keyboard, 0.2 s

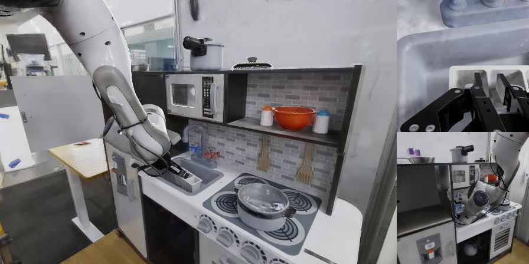R -62 376 685, 57 69 43, 61 0 -80, 24. Camera 360, 0 29 96, 100 1 0

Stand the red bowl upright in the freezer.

> a11 r16 s9 x1
